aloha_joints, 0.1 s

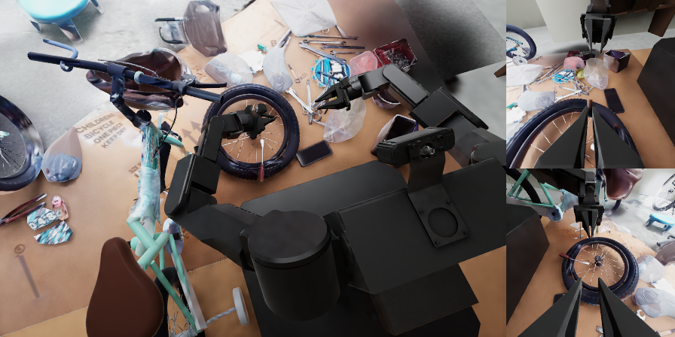R joints -32 34 35 -73 -16 68 -4, 428 -117 302, 9 92 -39, 99 -4 13, 23. L joints 36 -28 -48 68 16 -58 8, 440 54 273, 9 -93 -37, -99 -5 -12, 7. Camera 36 256 1075, 29 -10 -95, -31 -95 0
[0.627, -0.495, -0.830, 1.187, 0.277, -1.006, 0.132, 0.07, -0.555, 0.586, 0.612, -1.278, -0.278, 1.185, -0.066, 0.23]

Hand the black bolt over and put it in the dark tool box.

[0.644, -0.469, -0.828, 1.206, 0.275, -1.003, 0.135, 0.00, -0.574, 0.549, 0.620, -1.262, -0.251, 1.183, -0.094, 0.24]
